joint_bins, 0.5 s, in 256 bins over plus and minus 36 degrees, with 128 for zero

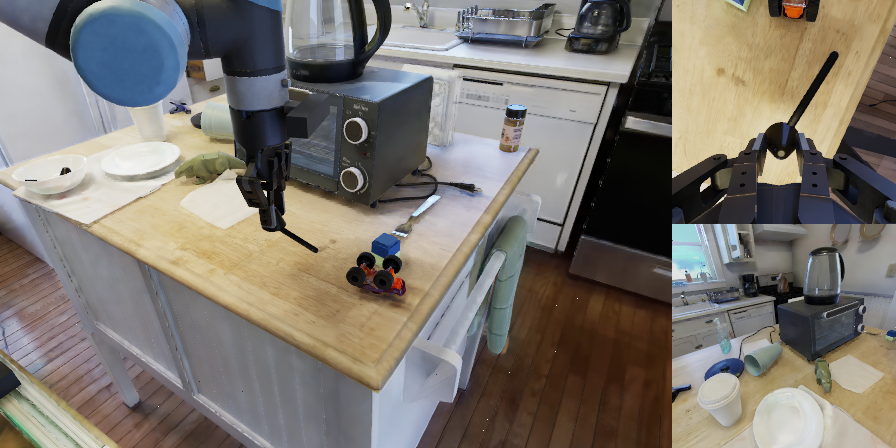R joints -225 -87 127 -130 -90 29, 392 -200 106, 0 0 -100, -96 -28 0, 27. Camera 2 -557 419, 70 45 -55, 53 -85 -2

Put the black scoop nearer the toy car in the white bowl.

130 128 128 128 130 120 0
